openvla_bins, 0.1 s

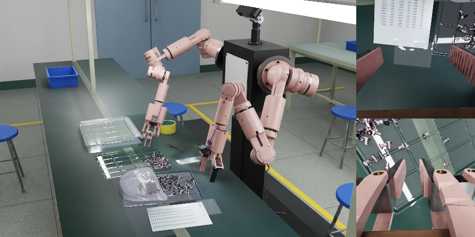R -144 119 1969, -27 96 0, -96 -27 0, 19. L 102 211 1510, -23 94 24, -34 -30 89, 81. Camera 837, 0 -94 -34

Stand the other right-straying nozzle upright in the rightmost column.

132 131 128 151 116 115 59 128 128 128 128 128 128 255
